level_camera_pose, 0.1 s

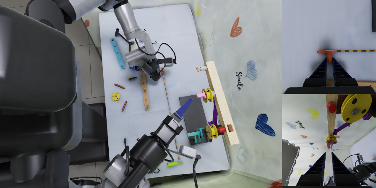R 147 533 124, 71 -1 71, 1 100 1, 22. L 100 957 387, 40 91 6, 14 0 -99, 18. Camera 970, 0 96 27, 100 0 0
R537633281571499571501600501022 L525739347540591506514500401018

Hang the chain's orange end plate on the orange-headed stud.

R536634282572497569507600497022 L525732347540591506514500401003
